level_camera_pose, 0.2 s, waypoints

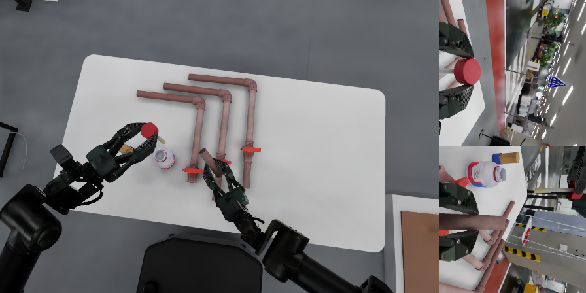R -25 829 120, -46 29 84, 84 -16 52, 25. L -183 681 186, 74 14 66, 67 -25 -70, 42. Camera 964, 0 98 21, 100 0 0
R494707280454529584584484552025 L454670297574514566567475430042

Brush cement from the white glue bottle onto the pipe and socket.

R498709275458541581586491549000 L455674293579516559561489422000
